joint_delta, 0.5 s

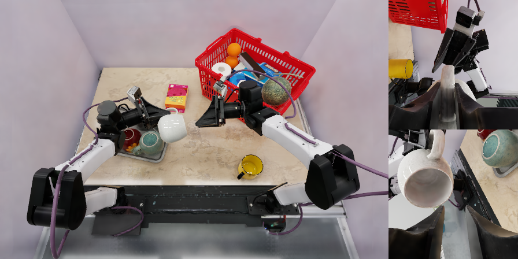R joints 25 83 56 2 -59 46, 249 -11 255, 5 97 -23, 36 -23 -90, 30. L joints -7 71 32 40 58 -91, 275 108 271, 42 -91 -2, 3 0 100, 18. Camera -108 11 855, 48 0 -88, 0 -100 0

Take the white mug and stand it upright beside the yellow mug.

R548548535524518507516 L500500500499500500482
